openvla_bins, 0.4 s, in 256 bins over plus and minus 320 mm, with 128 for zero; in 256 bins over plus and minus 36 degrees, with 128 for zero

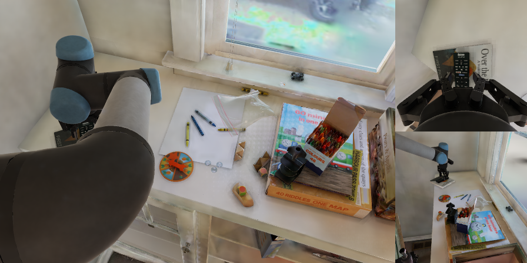R -314 2 890, -16 64 75, 94 -14 32, 58. Camera 770, 0 -60 -80

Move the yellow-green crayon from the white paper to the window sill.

143 118 118 130 156 141 60
